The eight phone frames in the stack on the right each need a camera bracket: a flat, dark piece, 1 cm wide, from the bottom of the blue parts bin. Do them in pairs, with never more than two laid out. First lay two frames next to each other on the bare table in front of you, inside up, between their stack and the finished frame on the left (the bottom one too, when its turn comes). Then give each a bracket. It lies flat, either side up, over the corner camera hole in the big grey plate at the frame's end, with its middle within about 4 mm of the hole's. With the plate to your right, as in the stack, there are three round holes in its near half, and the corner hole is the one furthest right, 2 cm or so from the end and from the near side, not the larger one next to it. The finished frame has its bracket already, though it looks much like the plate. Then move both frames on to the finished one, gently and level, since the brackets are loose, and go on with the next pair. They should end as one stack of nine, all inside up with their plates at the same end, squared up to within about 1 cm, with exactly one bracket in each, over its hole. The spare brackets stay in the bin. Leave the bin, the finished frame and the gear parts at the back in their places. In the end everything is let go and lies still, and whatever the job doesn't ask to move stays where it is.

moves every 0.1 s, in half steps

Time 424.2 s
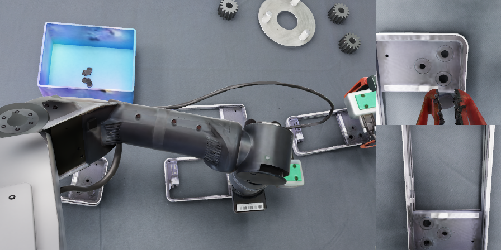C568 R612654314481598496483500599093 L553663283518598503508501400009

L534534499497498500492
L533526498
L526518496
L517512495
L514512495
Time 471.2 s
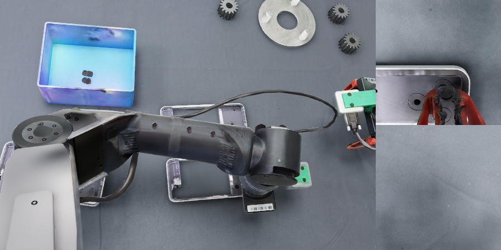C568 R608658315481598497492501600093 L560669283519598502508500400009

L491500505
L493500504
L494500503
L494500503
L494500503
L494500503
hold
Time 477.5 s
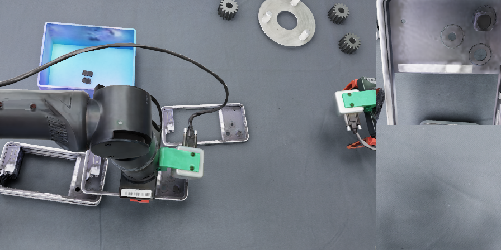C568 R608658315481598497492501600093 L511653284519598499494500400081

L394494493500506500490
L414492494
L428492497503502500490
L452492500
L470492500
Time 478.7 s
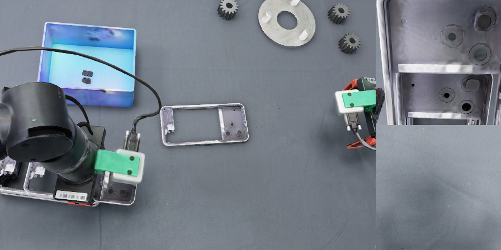C568 R608658315481598497492501600093 L490652283518598498489500401080

L501496501
hold
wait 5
L492502500
L482502500
L459504505499500501490
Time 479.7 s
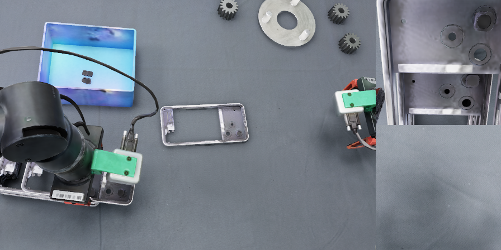C568 R608658315481598497492501600093 L489652282519598498487500401080

L440508508
L433512512
L436514509
L459522505
L477528502
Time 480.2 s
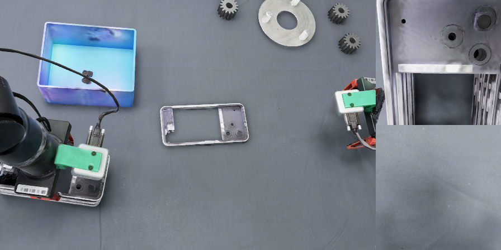C568 R608658315481598497492501600093 L477654285518598498487501401080

L492528497
L496522498
L499514499
L499508499
L500506500500502500515
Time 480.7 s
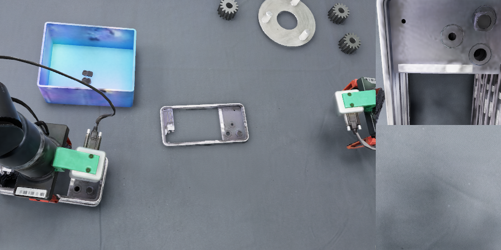C568 R608658315481598497492501600093 L476657284518598498488500401082

L500506500500502500515
L500506500500500500511
L499506499
L499504499
hold
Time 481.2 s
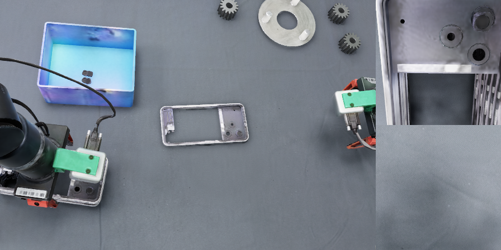C568 R608658315481598497492501600093 L476657284519598498487500401094

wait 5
L500484500
L501468501
L522460513500498500500
L541460522
L582474537501496501500
L619486549501496499500
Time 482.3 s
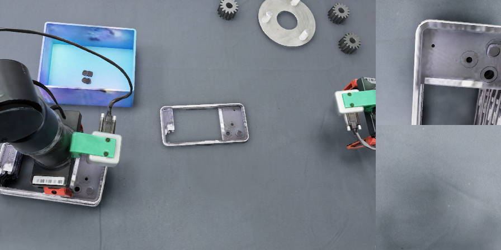C568 R608658315481598497492501600093 L485651288518598498495499400094

L640494554503498497500
L638496559501496499500
L637494557501496499500
L638494559503496500500
L637494557503496500500
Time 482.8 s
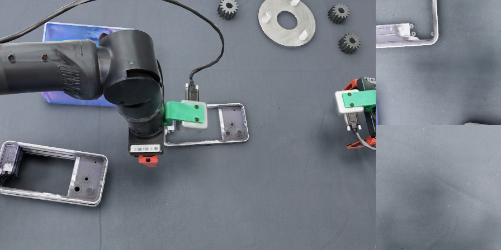C568 R608658315481598497492501600093 L515652302519598500503499400094

L637494557503496500500
L632504554501496499500
L628514549501496499500
L597538534500496500500
L571558519
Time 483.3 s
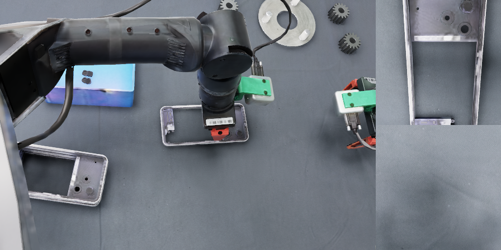C568 R608658315481598497492501600093 L540654314519598503508501400094

L537556502
L517540498
L504516499
L503506500
hold
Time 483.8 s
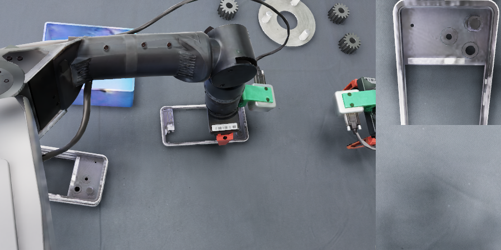C568 R608658315481598497492501600093 L544663315518598501509500400094

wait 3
L500512497500498500500
L496524496
L495536494
L495540497
L496530498
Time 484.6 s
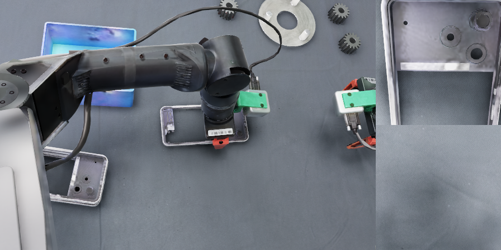C568 R608658315481598497492501600093 L544669314518598502510500400094

L497520497
L501508499
hold
L500500500500498500474
L500500500500498500474
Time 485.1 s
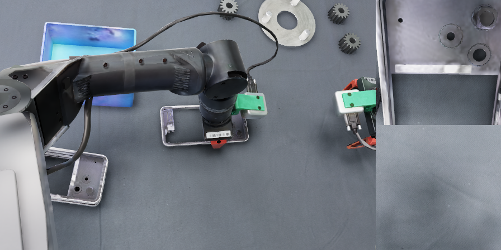C568 R608658315481598497492501600093 L543671314518598502510500401082

L500500500500500500485
L500500500500500500489
L500500500500500500489
L500500500500498500489
hold
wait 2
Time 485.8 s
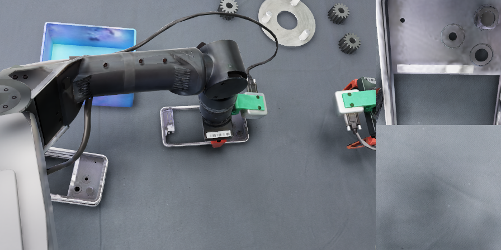C568 R608658315481598497492501600093 L543671314518598502511500401081

hold
L500488500
L500474500
L499448501
L498424504
L493412507
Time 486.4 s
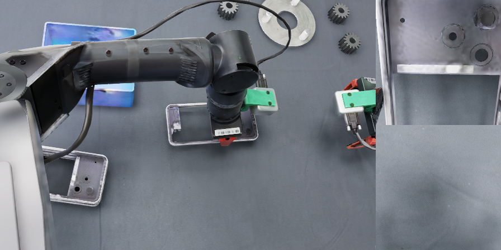C568 R608658315481598497492501600093 L545662313519598501511499401081

L484412506504502502490
L455430489504506502490
L433444474503508500490
L404472459501508501490
L389490454501508501490
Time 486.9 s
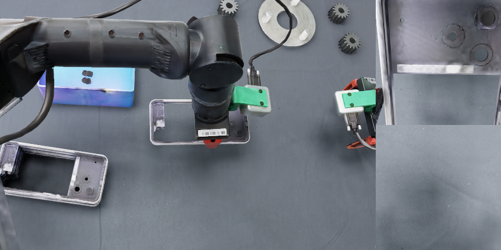C568 R608658315481598497492501600093 L534649306520598501504500400081

L384498448500508503490
L384500445500508503490
L386502441499508501490
L386504441499508501490
L387504443499508501490
